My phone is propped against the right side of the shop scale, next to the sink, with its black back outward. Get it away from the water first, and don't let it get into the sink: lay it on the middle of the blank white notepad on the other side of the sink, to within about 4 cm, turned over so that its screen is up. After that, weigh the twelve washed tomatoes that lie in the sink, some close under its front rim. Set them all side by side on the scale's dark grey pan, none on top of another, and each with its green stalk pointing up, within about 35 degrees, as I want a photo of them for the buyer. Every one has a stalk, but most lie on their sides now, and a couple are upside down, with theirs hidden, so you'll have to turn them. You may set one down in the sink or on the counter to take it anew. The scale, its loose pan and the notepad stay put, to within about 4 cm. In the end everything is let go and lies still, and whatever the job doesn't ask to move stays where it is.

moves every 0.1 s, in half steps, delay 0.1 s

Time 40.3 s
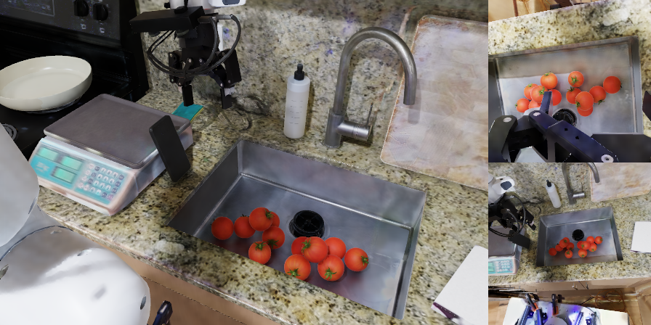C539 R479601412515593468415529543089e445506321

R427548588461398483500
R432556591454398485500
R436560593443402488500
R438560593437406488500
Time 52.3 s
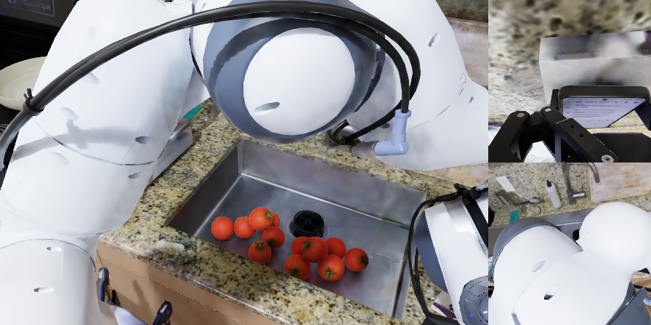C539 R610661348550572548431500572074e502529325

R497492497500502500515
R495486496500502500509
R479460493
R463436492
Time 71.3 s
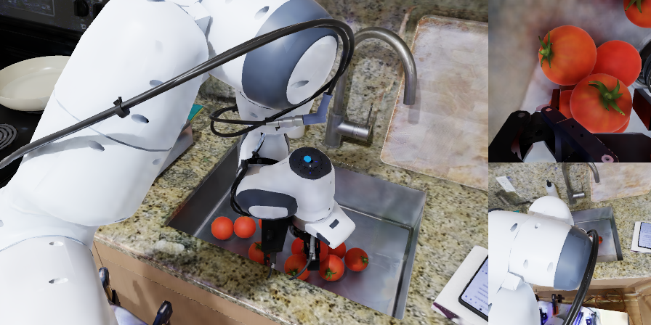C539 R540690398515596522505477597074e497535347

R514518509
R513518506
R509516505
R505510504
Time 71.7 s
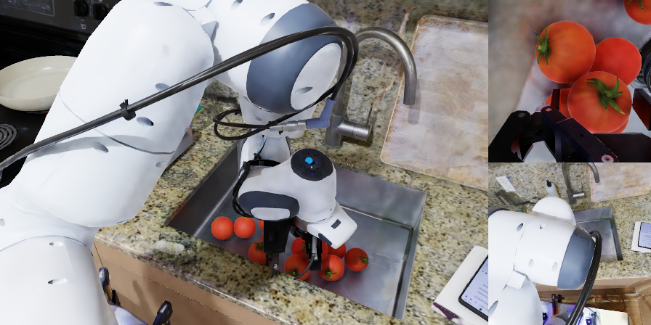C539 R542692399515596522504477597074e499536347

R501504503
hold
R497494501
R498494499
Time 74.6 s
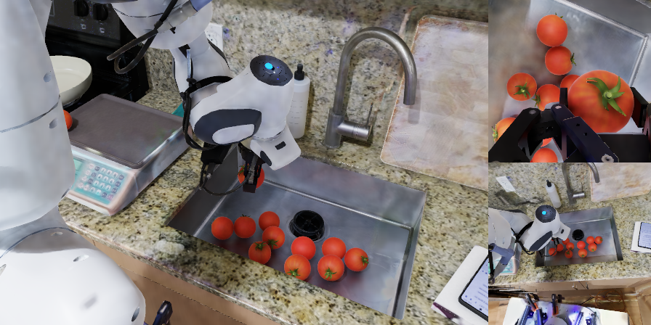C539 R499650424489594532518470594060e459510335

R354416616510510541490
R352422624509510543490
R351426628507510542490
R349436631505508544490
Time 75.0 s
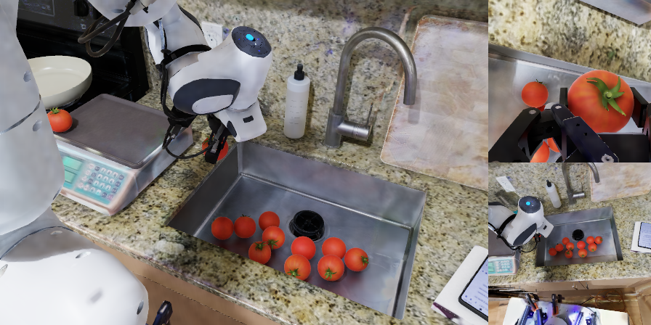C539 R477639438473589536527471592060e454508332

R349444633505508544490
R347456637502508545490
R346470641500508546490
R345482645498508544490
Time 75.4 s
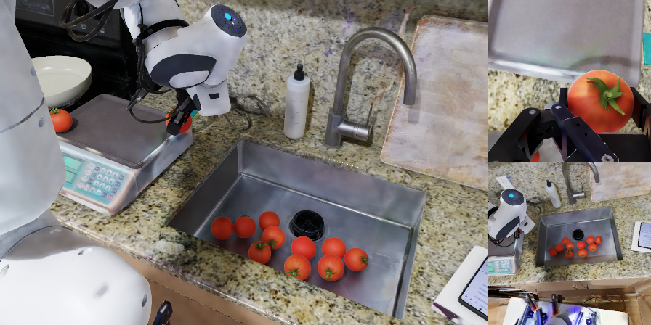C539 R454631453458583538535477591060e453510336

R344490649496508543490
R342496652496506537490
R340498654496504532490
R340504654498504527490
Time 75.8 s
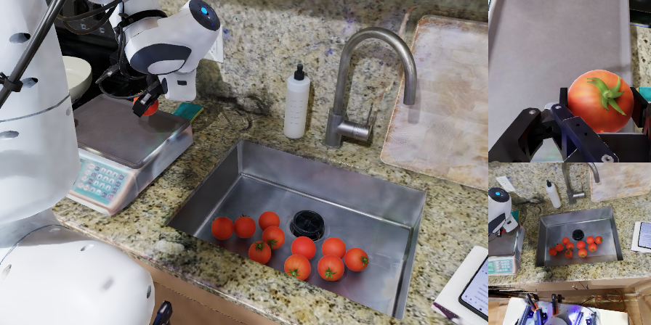C539 R431629468446576536540485591060e453514347

R342510654499504521490
R349528652500504513490
R354542650501504509490
R384564628500504506490
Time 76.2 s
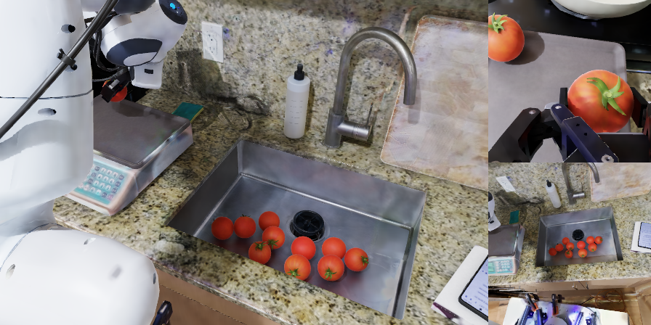C539 R408629484441573535540489591060e452523360

R414580608503506505490
R454580582501506504490
R482570561501506503490
R495548547
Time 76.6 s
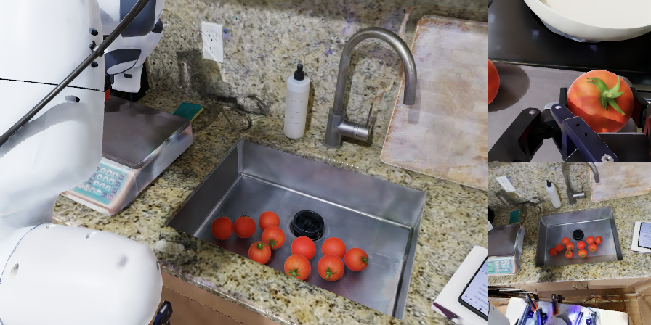C539 R397639493441573535541490591060e449531370

R500528540
R497514535
R496514530
R495514528
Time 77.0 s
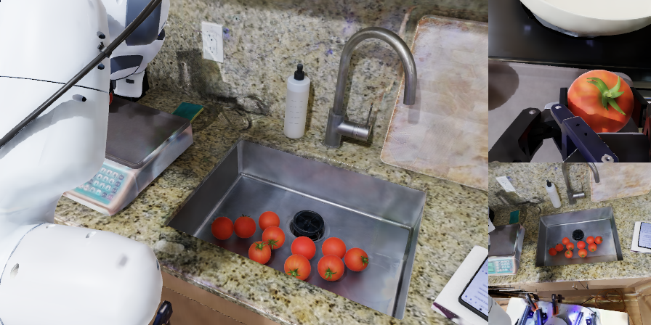C539 R398641495441572535542490590060e449534372

R496514526
R496512526
R496512526
R494512523
R497512516
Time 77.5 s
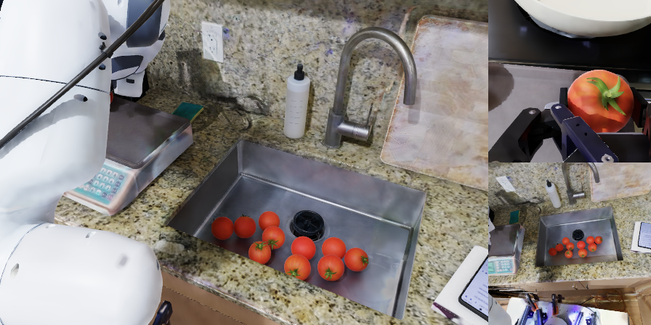C539 R398641497441572537543490590060e449535373

R499512510
R501512503
R503512499
R503512497
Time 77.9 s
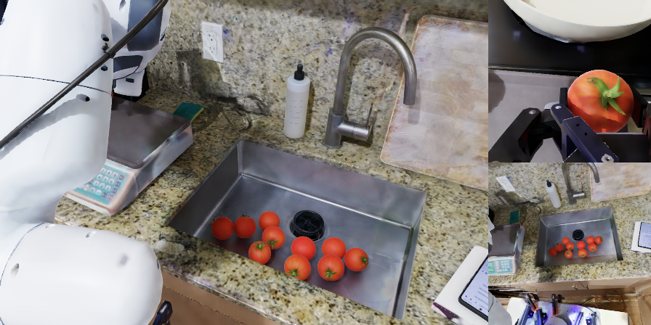C539 R397641499440571537543489590060e449537374

R504512495
R504512495
R504512495
R504512495
R504512495
R504512495
R504512495
R504506495500500500520
R504502495500500500520
R504496493500500500520
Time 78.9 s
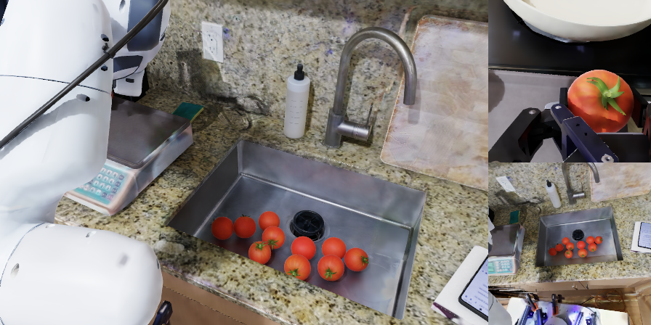C539 R397642499441571537543489589071e449537375

R505486491500498500513
R522454478
R537428464
R579416427501492496500
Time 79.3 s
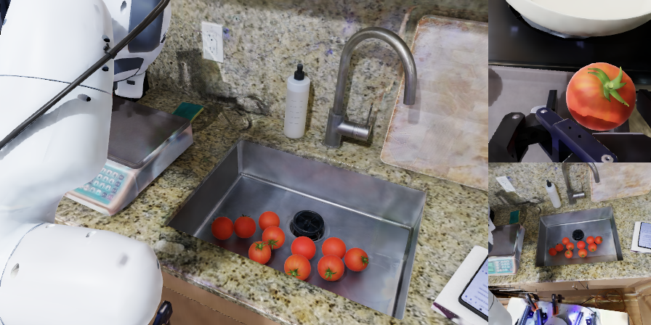C539 R399641499441571538544489589080e450535373

R613414386503486492500
R641430348503476484500
R654448326503468478500
R654466315506456470500
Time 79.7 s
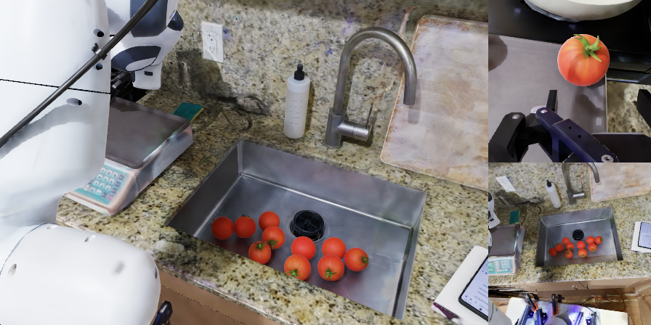C539 R417634490443574537537483591080e454527365

R649480311506446464500
R642490313507440460500
R639496316507436460500
R635504319506434462500
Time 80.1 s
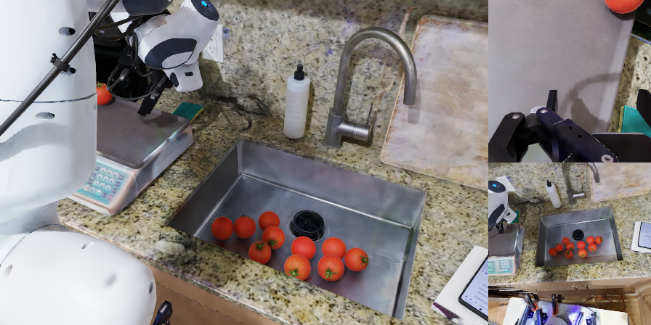C539 R441634471451583526508474596080e458518353

R634510323504432461500
R633520327504432463500
R630526330501430465500
R625538333498428468500
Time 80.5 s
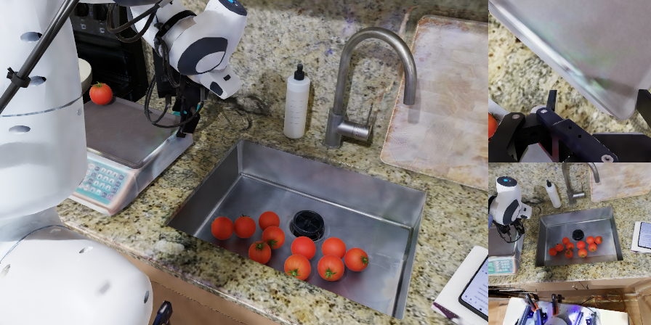C539 R464640452463592515470473592080e460515346

R622544336497426470500
R615556342495424471500
R613566348492424472500
R608580357490426473500
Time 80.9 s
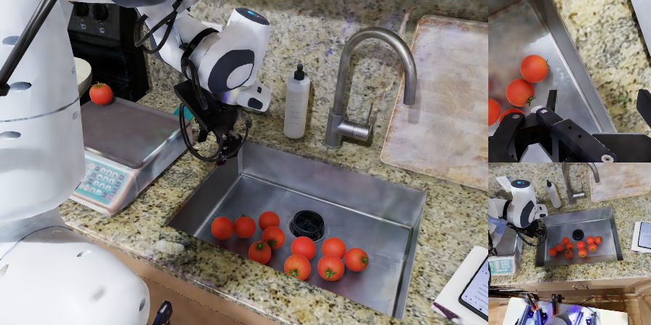C539 R484650432477597501435484575080e463514344

R605596368489428475500
R597616378490436480500
R592630387490444484500
R577630401492460491500
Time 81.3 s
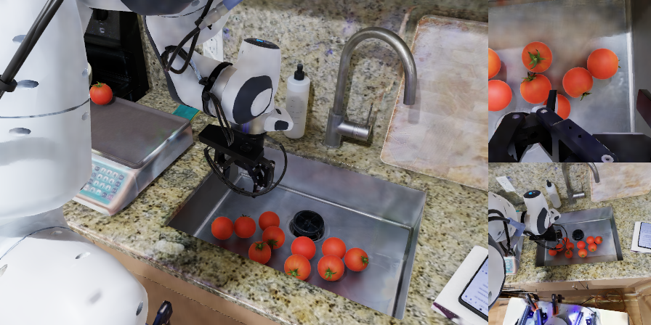C539 R501665416492599490413498550080e468518347

R567626412493472496500
R542596436496484501500
R523568455497490501500
R508532475
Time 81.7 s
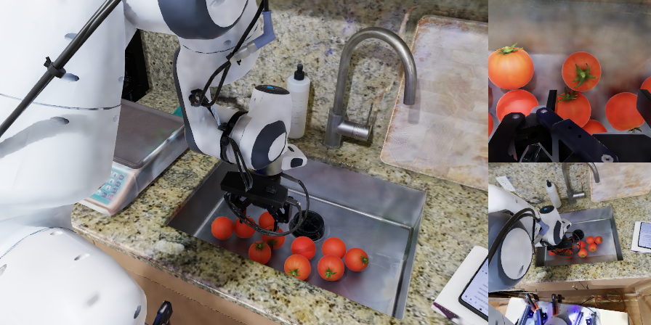C539 R509684406496599487409501540080e476525354

R502506488
R501490490
R501484490
R500484487
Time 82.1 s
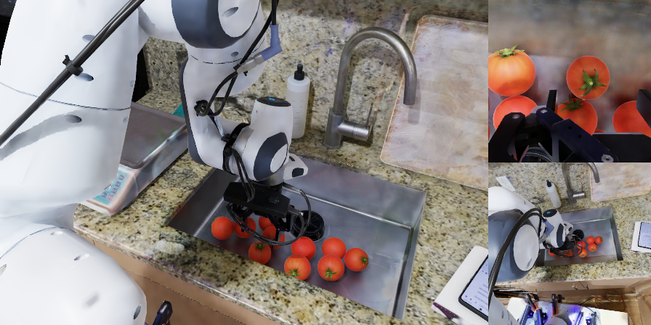C539 R510686407496599487408501539080e478527356

R498486487
R496486488
R492488487
R489492488
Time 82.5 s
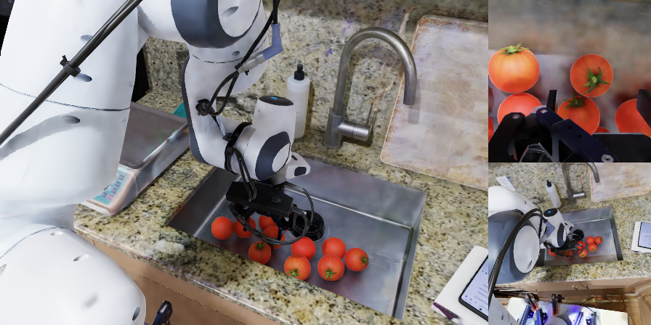C539 R511685406496599487408501539080e478526355

R490496491
R494498494
hold
hold
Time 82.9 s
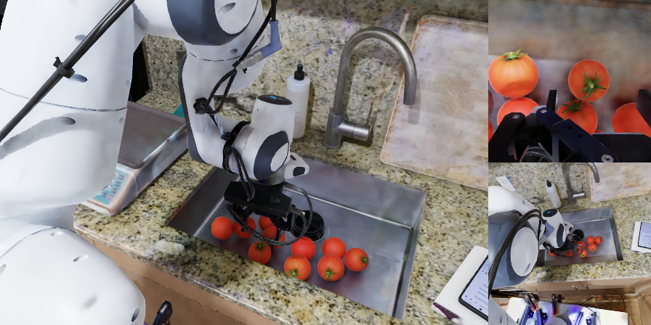C539 R510684405495599487408501538080e477525354

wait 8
R499518502
R499534502
R498568499
R498600499
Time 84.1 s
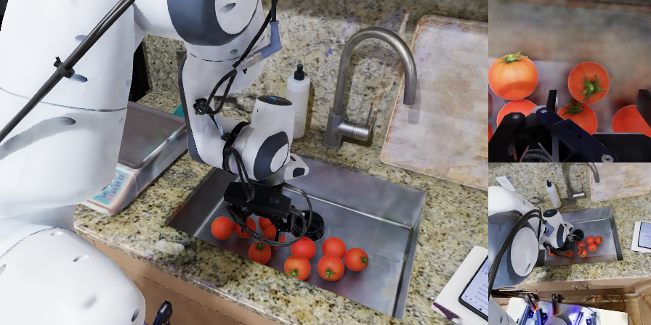C539 R509687403494599486408500538080e479528356

R501608503
R506606506
R512582508
R515558511
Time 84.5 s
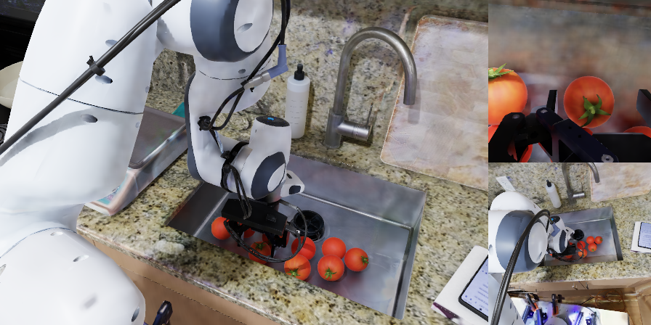C539 R507698402493599485408499539080e482533360

R516536514
R516522514504500495500
R515516513504500495500
R513514511504500495500
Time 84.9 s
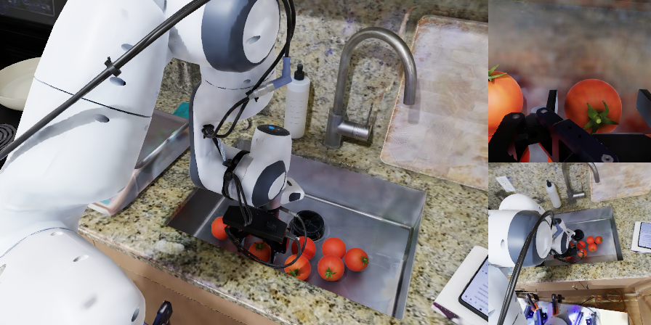C539 R507701403493599486408499539080e483536362

R512514508
R512514508
R511514506
R507512504
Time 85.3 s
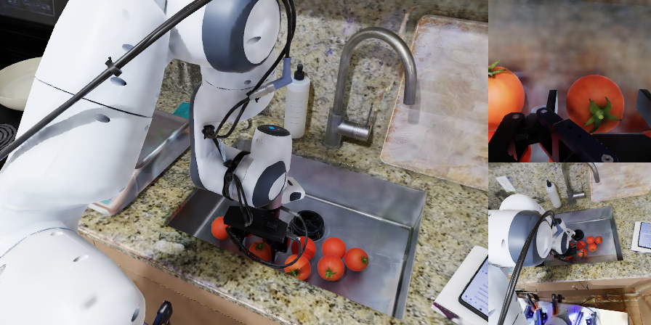C539 R509702403494599487408499539080e484537362

R503508503
R501504503
hold
hold
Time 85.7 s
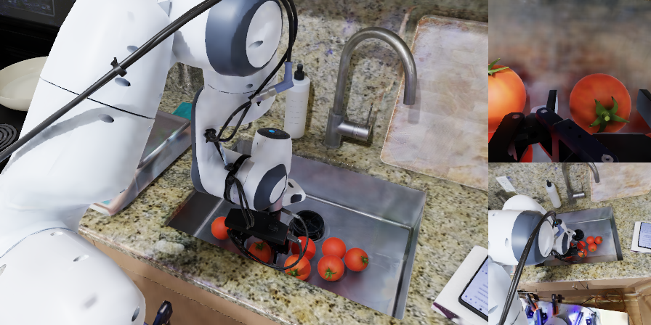C539 R509703404495599487408500539080e484538363

hold
hold
hold
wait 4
R498498499500500500460
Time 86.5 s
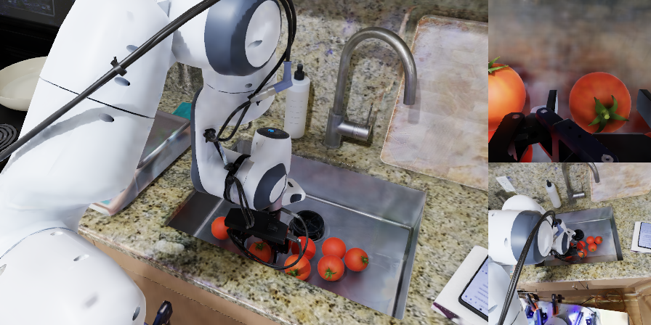C539 R509703404495599487408500539080e484538363

R498498499500500500460
R499498497500500500460
R499498497500500500460
R499498497500500500460
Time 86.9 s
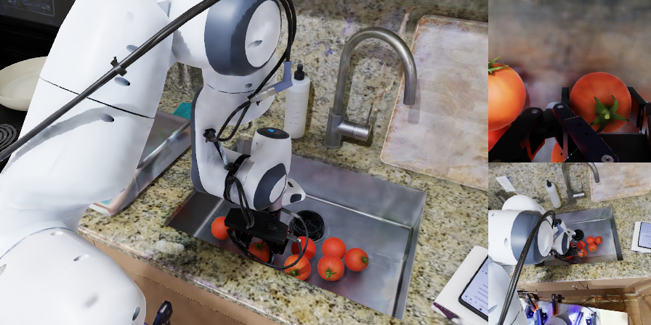C539 R509703404495599487408500539055e484538363

R499498497500500500460
R499498497500500500460
R499498497500500500460
hold
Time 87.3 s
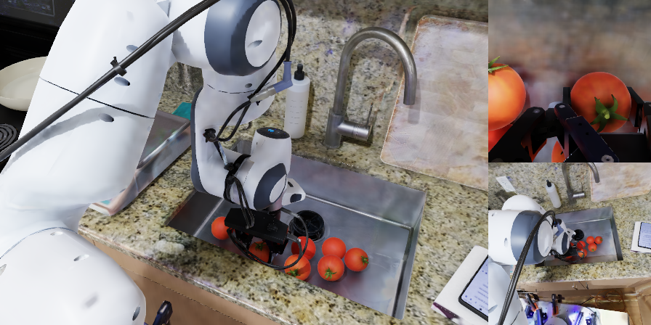C539 R509703404495599487408500539054e484538363

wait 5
R498490499
R498484499
R497448503
R497416508
R481368519
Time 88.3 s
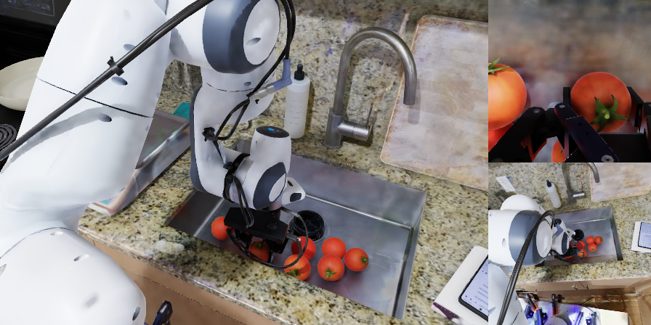C539 R510698404496599488408501539054e481533360

R463332528497498501490
R436316540499494502490
R415312548500490500490
R396324554503486499490
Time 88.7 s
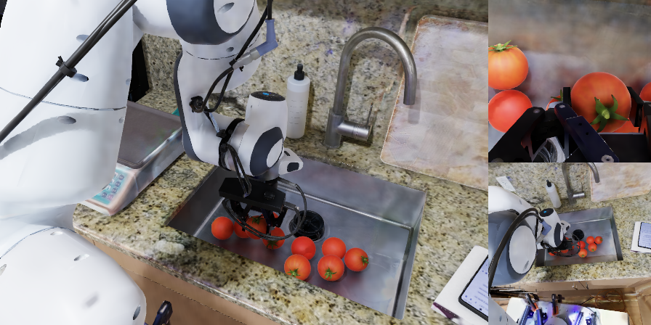C539 R505677411497599488407502536054e473523352

R384336557503484499490
R376350562502482501490
R375360566502480501490
R371370573501478503490
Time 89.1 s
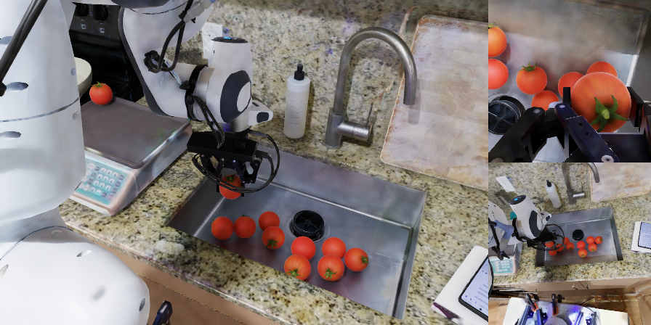C539 R486653421502599489403504524054e459512341

R369378583501478503490
R362390593501478504490
R357402600501478504490
R349422606500476506490
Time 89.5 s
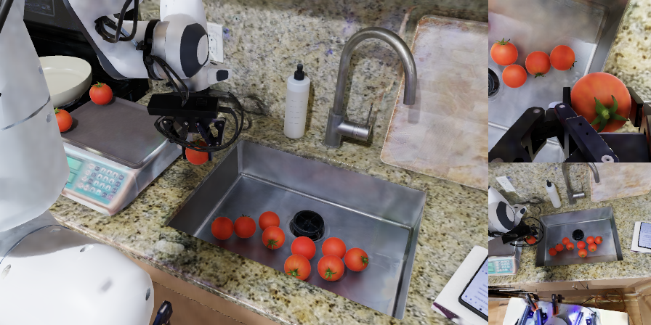C539 R468639431505600491401506514054e452510337

R344438611499476508490
R340456616499476508490
R337474619497476509490
R337490623497476509490
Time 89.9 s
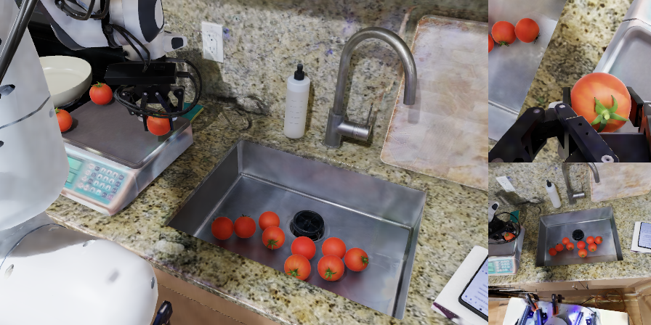C539 R445629444505600495400505501054e448511340

R339500626495478509490
R338508628495482509490
R338512628495486509490
R340528626494492506490
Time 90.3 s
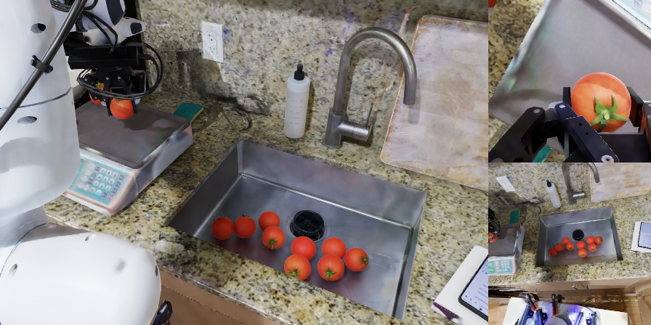C539 R421628458504600496401503490054e446517353

R344542623494496506490
R378566601494500506490
R412586581494500506490
R456582557494502504490
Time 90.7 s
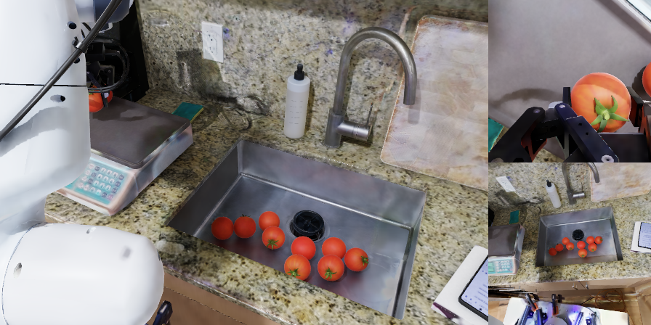C539 R401635470503600495401502487054e442528366

R484566543494502504490
R495540534
R494520530
R494508525
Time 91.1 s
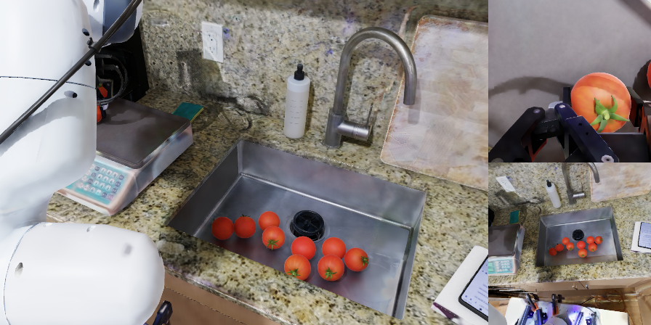C539 R400643473502600493401501488054e441534372

R492506523
R491506520
R491506520
R491506520
R491506520
R492506518
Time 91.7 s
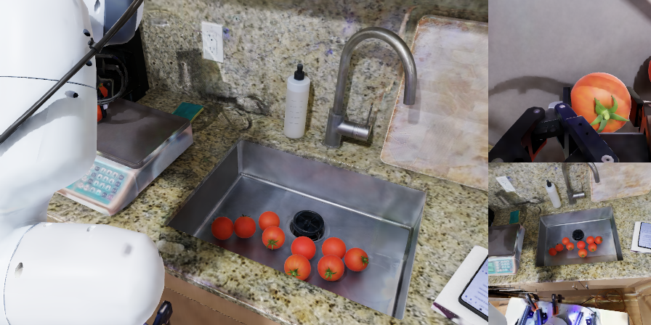C539 R399643474502600493401501488054e441535373

R494506513
R496506505
R498506499
R499506497
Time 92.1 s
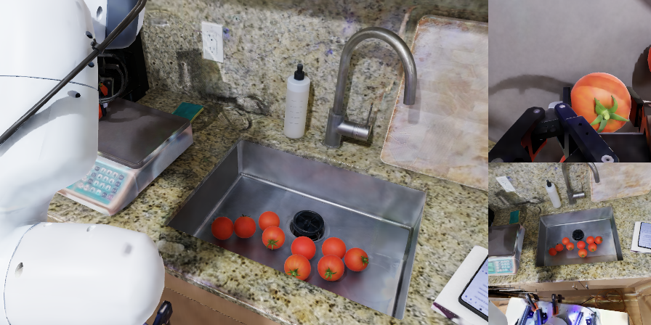C539 R399643476501600494401500489054e441537374

R499504496
R499504496
R499504496
R499504496
R499504496
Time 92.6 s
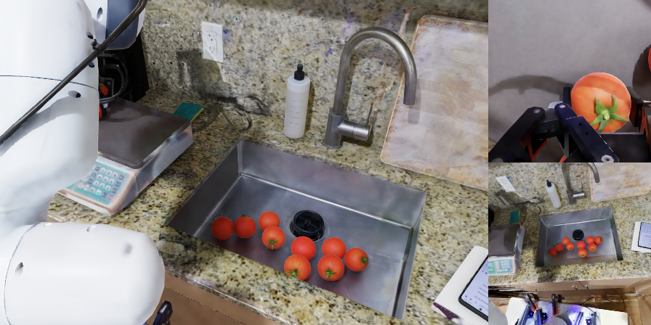C539 R399643476501600493401500488054e441537374

R499504496
R499504496
R499504496
R499502496498500499520
R499502496498500499520
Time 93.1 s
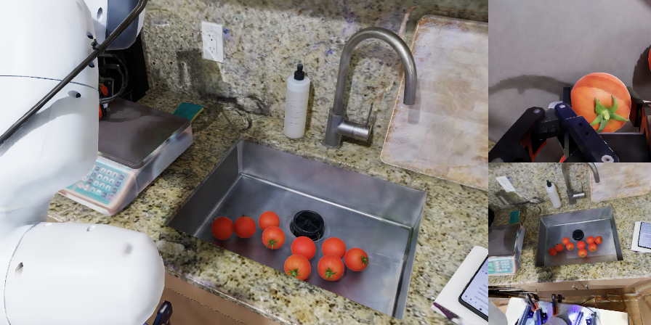C539 R399643476501600493401500488054e441537375

R499494496498500499520
R501482498500500500513
R503436503
R507394504
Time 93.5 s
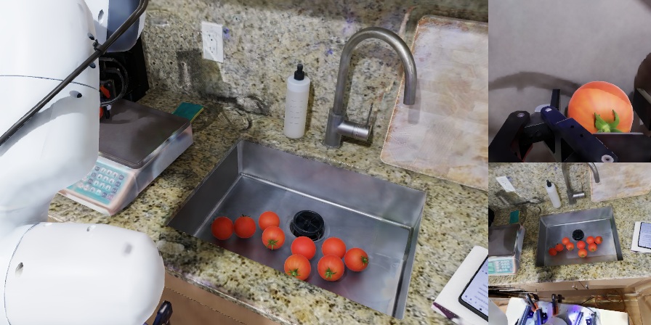C539 R398645475501600492401500488074e441537374

R537360478503502499500
R566338452504506499500
R609372418504512499500
R643416387504516499500
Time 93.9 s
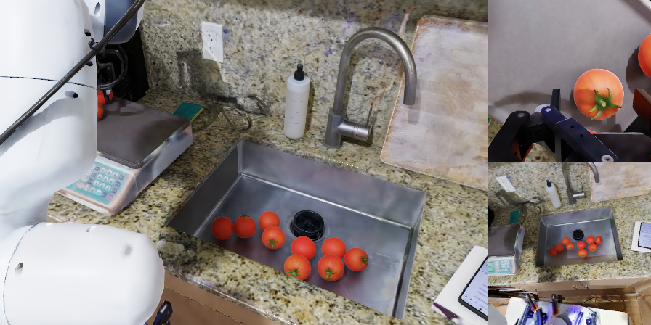C539 R406628473500600493400499491074e444529367

R665468363505522497500
R672502356509526497500
R674520355512530496500
R673524357512532496500
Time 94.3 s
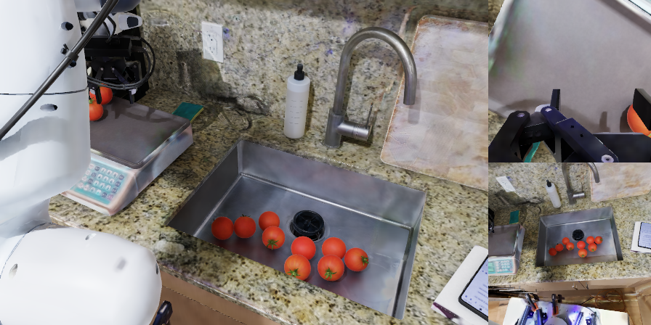C539 R427629459499600492400499501074e449519354

R673524359514532496500
R669524364514532496500
R668526368514532496500
R664528373512532496500
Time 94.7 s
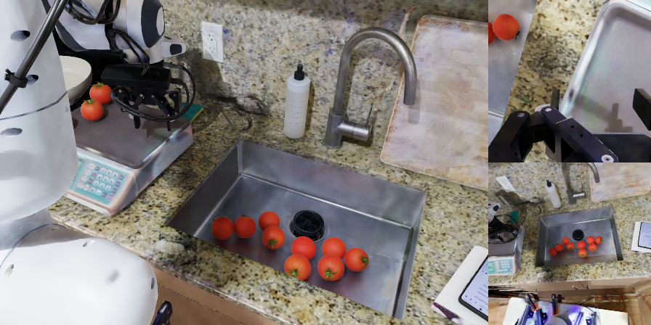C539 R452637442499600494401500516074e451512342

R660534378512532496500
R659538382511532497500
R657544388511532497500
R656548391511532497500
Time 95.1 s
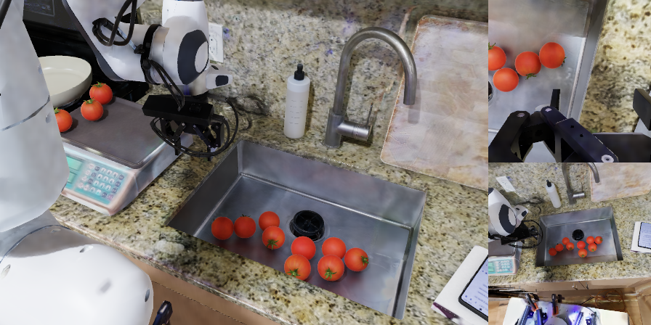C539 R477646425499600496405500531074e454509336

R654556397509532497500
R650562402509530497500
R647574412508528496500
R645584417507526498500
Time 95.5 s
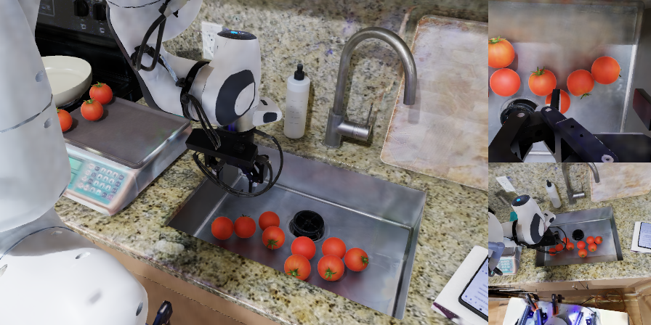C539 R501656410499600498411500545074e461511336

R646596422505520497500
R646602426505516497500
R631606440505512497500
R618606455505508497500
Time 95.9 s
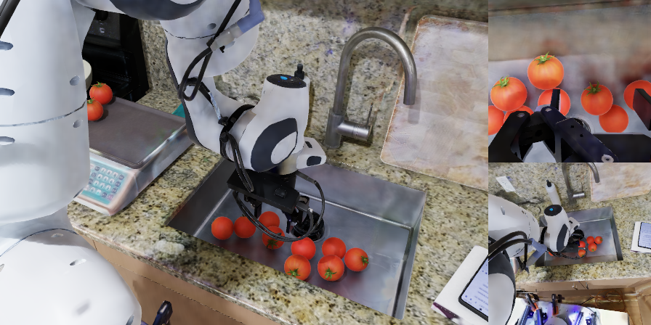C539 R521671395499600497415501553074e473516341

R584588481505504497500
R555568499505502497500
R532536513508502496500
R521510520508502496500
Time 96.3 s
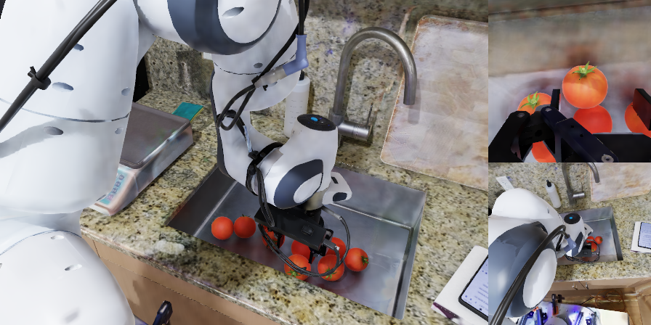C539 R529685391498600497416500554074e484524347

R517492518508502496500
R516482516508502496500
R514480515508502496500
R513482513506502496500
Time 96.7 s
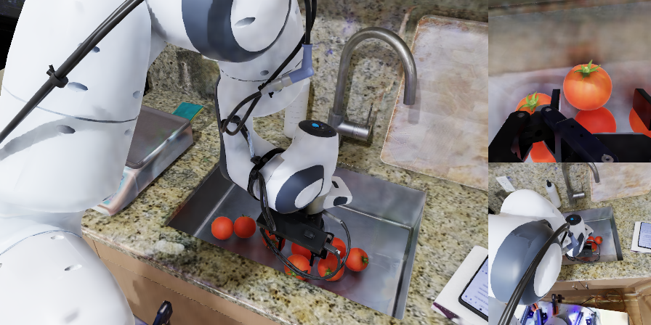C539 R530686392499600498416500554074e485526348

R510482509505502497500
R507484504
R502486501
R501490498
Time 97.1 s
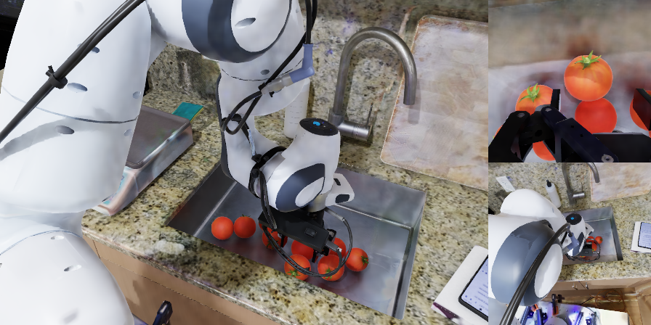C539 R532685393500600500416500555074e485526348

R497494497
R493498496
R492500493
R492502493
